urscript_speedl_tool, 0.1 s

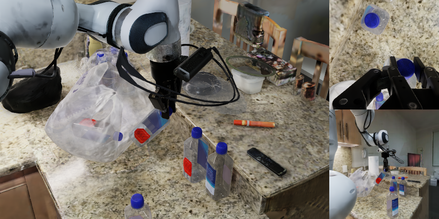R 11 628 919, 8 100 2, -51 5 -86, 31. Camera 886, 0 56 83, 100 0 0

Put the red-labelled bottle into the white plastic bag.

speedl(in_tool([-0.044, -0.085, 0.045, -0.05, -0.26, 0.13]), a=5)
rq_move(255)
